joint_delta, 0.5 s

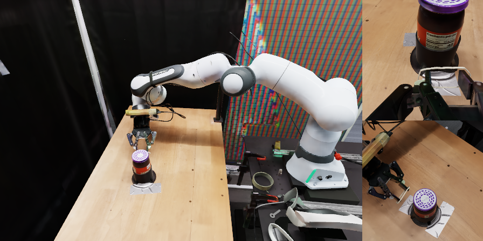R joints -22 73 17 -48 31 90 52, 692 27 66, -22 80 -56, 97 26 0, 42. Camera 413 676 730, 13 -80 -58, -99 -16 0

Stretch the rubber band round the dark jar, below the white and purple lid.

R477437517429517492501499
